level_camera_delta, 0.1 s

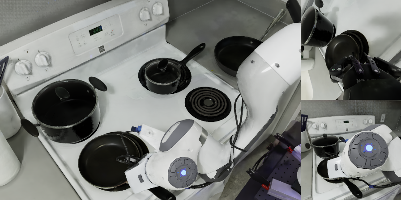R -39 850 479, -33 79 51, 88 45 -13, 37. Camera 895, 0 75 67, 100 0 0

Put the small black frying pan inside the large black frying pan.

R502501501500500500463
